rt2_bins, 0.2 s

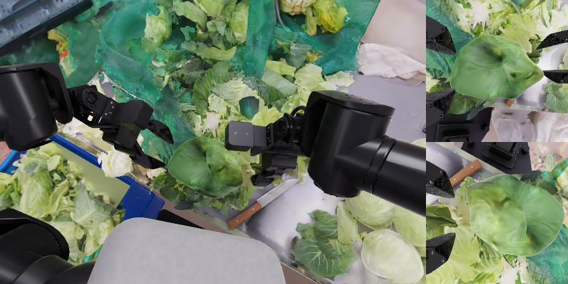R 357 -20 144, -9 22 -97, 92 40 1, 55. L 292 191 155, 9 -56 -82, -99 -15 0, 53. Camera 162 -2 813, 30 14 -94, 43 -90 0

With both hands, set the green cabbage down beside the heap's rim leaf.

0 125 131 116 128 129 127 106 117 130 120 128 129 154 105
